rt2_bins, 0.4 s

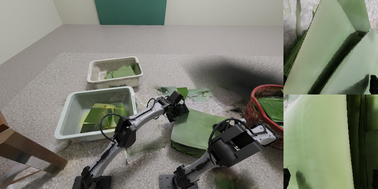R 230 -503 133, 67 31 -68, -35 -67 -66, 94. L 348 -304 125, 15 -64 -76, 14 -74 65, 94. Camera -120 -42 820, 69 0 -72, -1 -100 -1

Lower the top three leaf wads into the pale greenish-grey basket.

0 144 169 169 133 120 135 0 137 156 128 138 135 137 1
